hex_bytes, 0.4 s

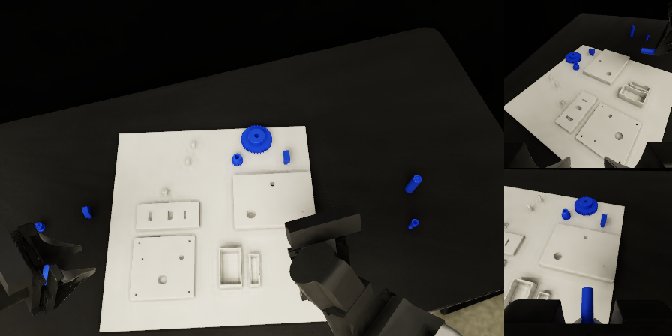R 87 688 170, -20 65 73, 96 0 27, 12. L -258 642 158, 69 46 56, 61 6 -79, 39. Camera 777, 0 90 44, 100 0 0

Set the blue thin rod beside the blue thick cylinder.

92163B8F7C957DF40DFFF9E7970B975487F29737BF
